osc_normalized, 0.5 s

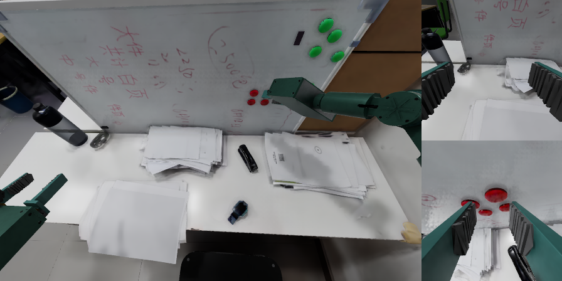R 652 -99 265, 71 39 -59, 1 -84 -54, 36. L 354 466 285, 92 0 -39, 1 -100 3, 80. Camera 257 55 634, 53 7 -85, 5 -100 -4

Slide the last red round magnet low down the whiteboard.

[-0.391, -0.217, 0.377, 0.002, 0.006, -0.002, -1.00, 0.000, 0.000, 0.000, 0.000, 0.000, 0.000, -1.00]
